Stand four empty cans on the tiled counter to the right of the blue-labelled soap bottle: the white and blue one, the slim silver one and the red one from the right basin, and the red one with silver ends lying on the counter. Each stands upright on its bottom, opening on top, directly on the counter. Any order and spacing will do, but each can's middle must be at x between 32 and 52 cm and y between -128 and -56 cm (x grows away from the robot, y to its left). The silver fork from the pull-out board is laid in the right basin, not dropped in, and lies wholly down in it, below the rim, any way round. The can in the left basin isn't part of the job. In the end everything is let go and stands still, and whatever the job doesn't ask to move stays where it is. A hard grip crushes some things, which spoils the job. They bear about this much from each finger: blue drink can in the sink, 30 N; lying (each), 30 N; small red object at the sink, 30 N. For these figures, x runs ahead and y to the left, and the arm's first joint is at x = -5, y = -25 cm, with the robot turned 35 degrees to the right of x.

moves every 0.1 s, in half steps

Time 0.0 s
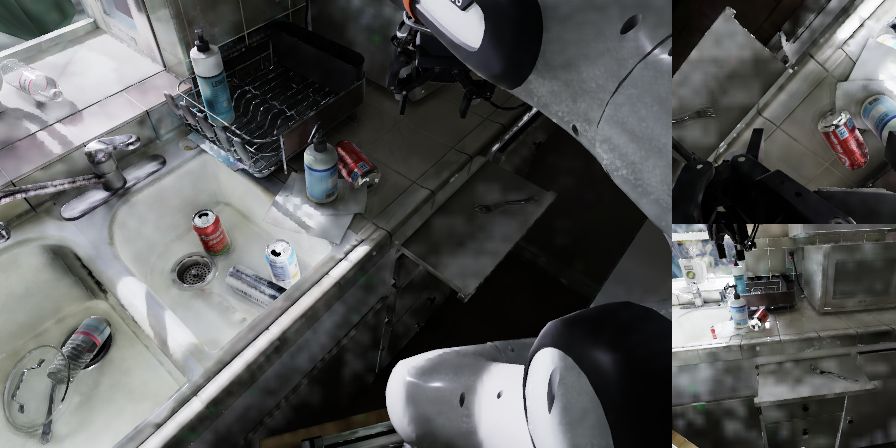C551 R537608390494600507400494504087e553554267

R488512519496494502500
R478524537495488503500
R461546572488480505500
R454556588486474507500
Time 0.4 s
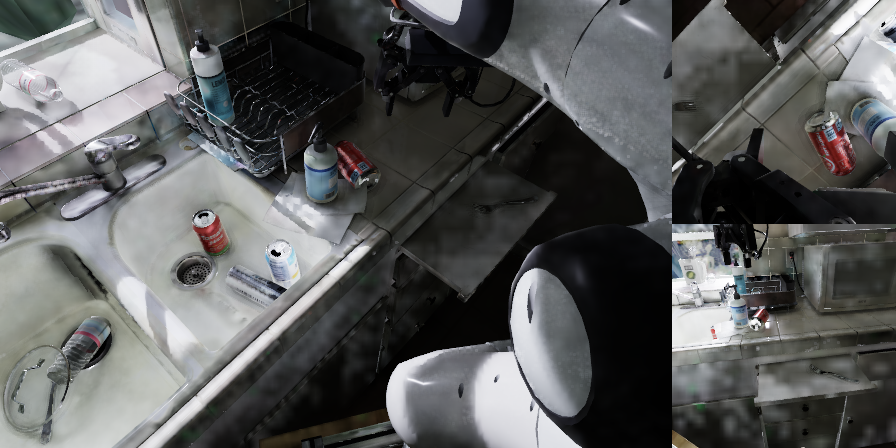C551 R531615399492600500401492492087e552552280

R447564600482470508500
R447566603481468507500
R447568600482468505500
R448570598480470504500
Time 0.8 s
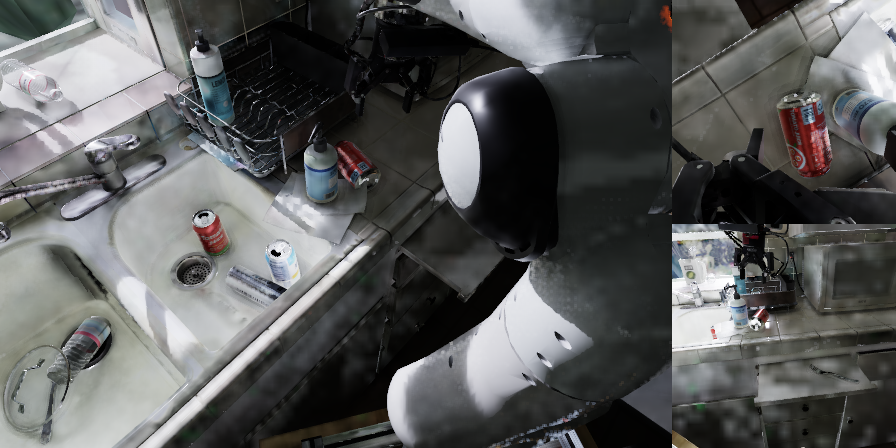C551 R520631419489598485406485471087e546552312

R450574590480470504500
R452578588480470504500
R458582578482474505500
R470580567481478507500
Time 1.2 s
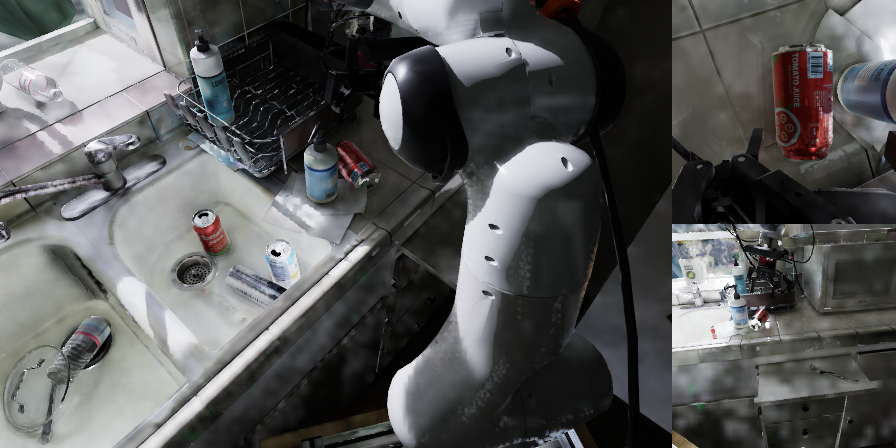C551 R511647434491595471413478456087e539563338

R484560536486488507500
R491544516492496503500
R494516498
R496502499
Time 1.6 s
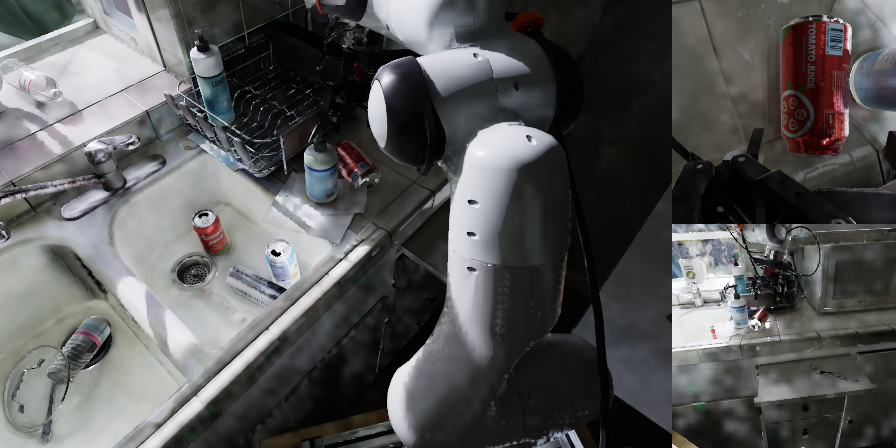C551 R509657439490593464416473452087e537572348

hold
hold
R495528490500498500494
R490556481501496501494
R490570475501496501495
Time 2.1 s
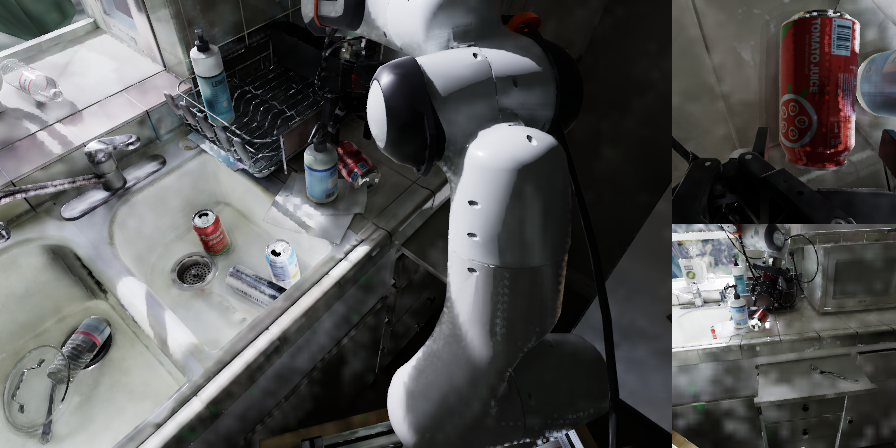C551 R507665437490593464417472451081e537571348

R493562475
R497540482
R496534486
R498516493500500500480
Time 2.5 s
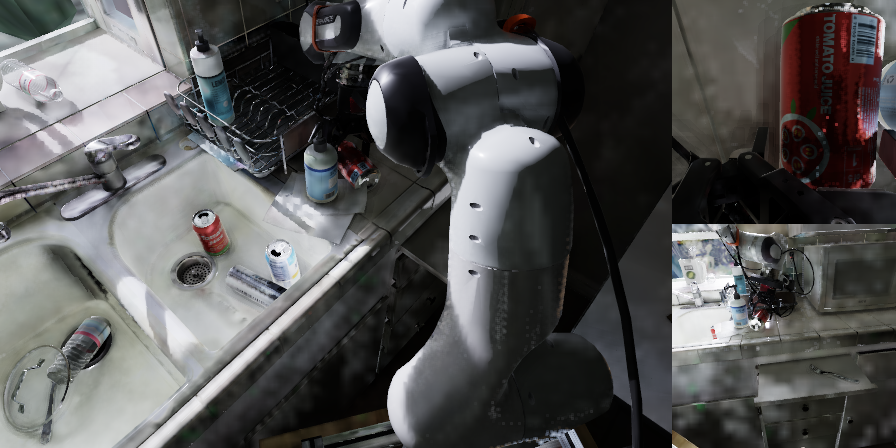C551 R507674433491593464417472451080e537571347

R498504496500500500480
R499496501500500500483
R499498499500500500492
hold
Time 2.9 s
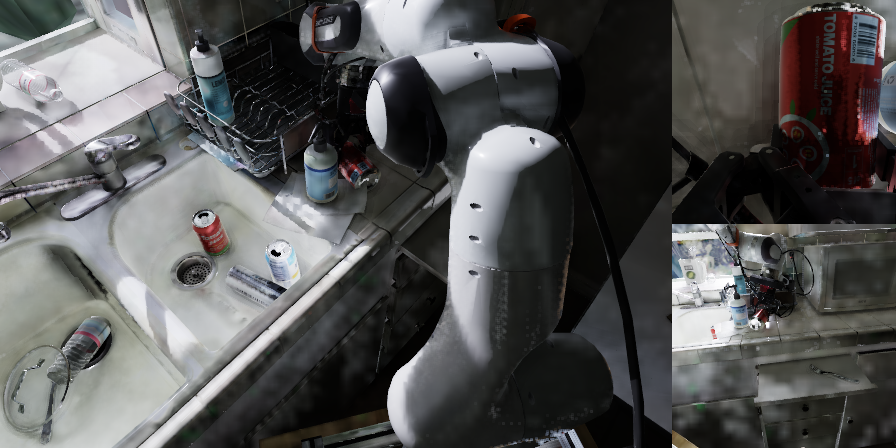C551 R507674433491593464417473451061e537570347

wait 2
R503482503
R506464505501500501500
R519448514510500504500
R531448522516498506500
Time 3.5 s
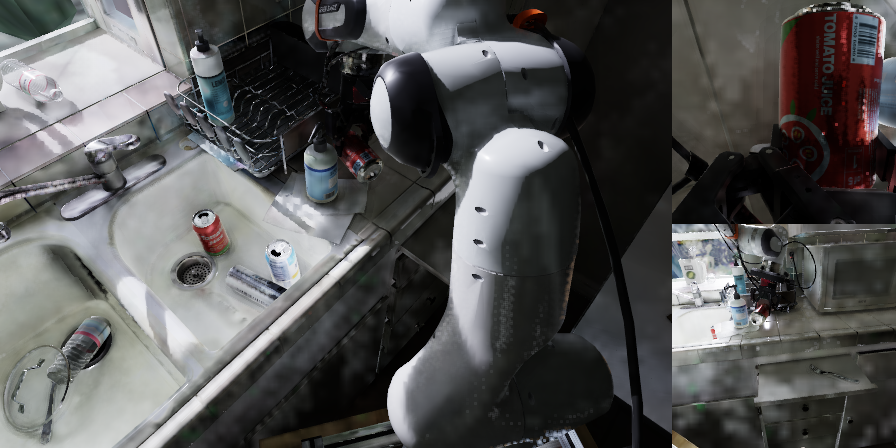C551 R509666436489594468418474449061e538568344

R531466519515498508500
R524482516512498508500
R510496509507500504500
hold
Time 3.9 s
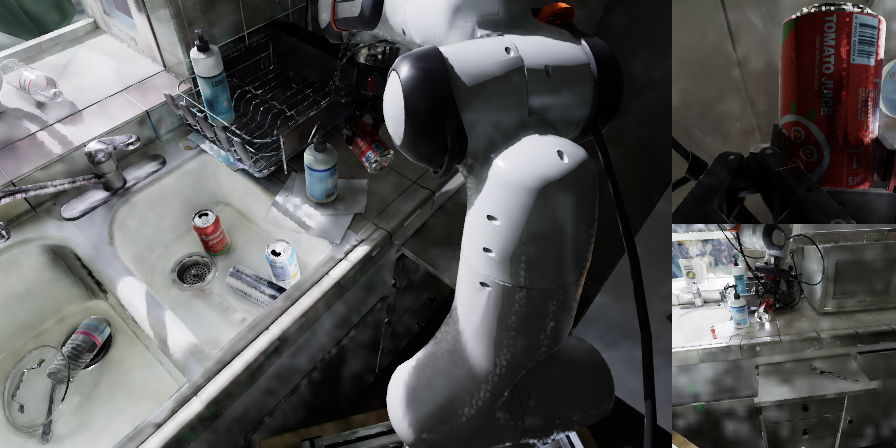C551 R513662438486596475419474447061e541565341

hold
hold
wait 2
R513488512510498504500
R530478521519498509500
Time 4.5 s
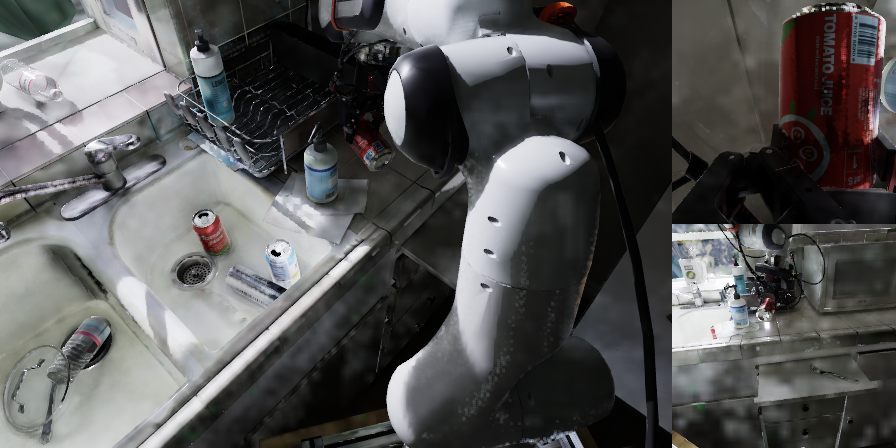C551 R515661440485597479420476445061e542564339

R559460530537496519500
R573454538548492524500
R586458544557490532500
R586464544560488537500
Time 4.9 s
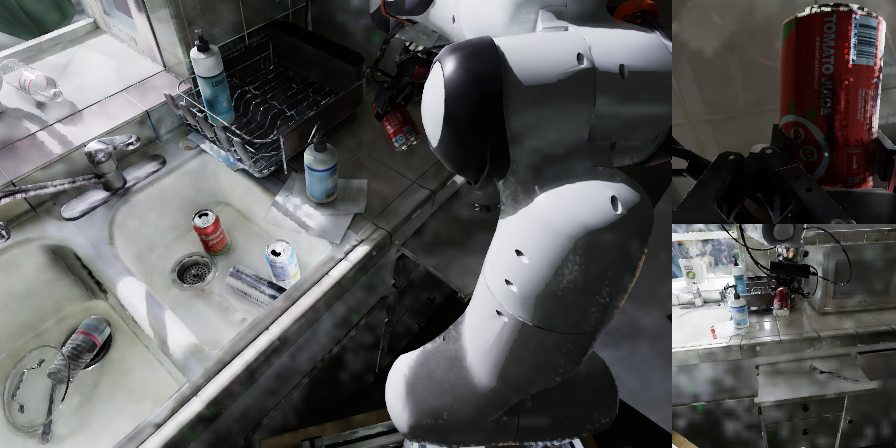C551 R528652448470595508427482435061e547557327

R587472547558488540500
R578474542552486541500
R574476546551482545500
R583480552553480549500
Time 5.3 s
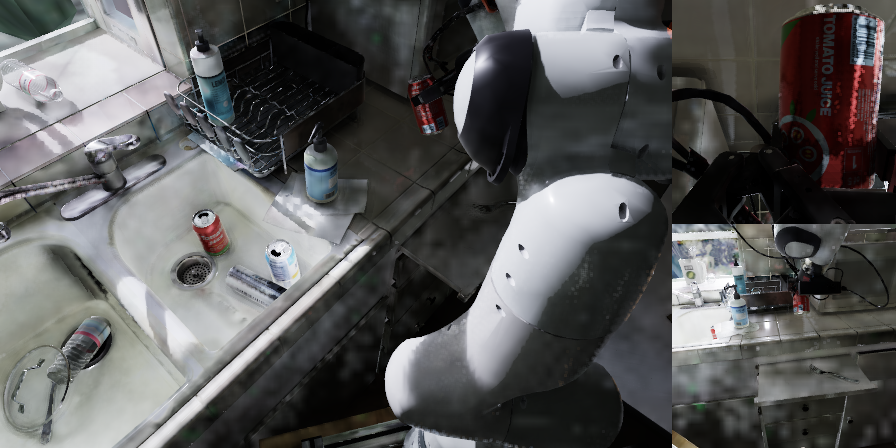C551 R548645459438568540440491421061e556558327

R590488552552478553500
R588496554550478555500
R564522543535482542500
R543538533525486530500
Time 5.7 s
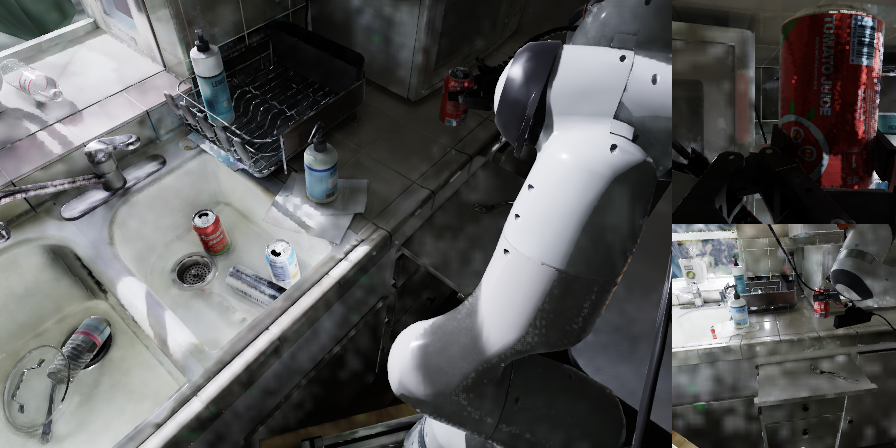C551 R565648467415528545452498412061e570571343

R511546518512492513500
R501546508504498504500
R497538500
R497524503
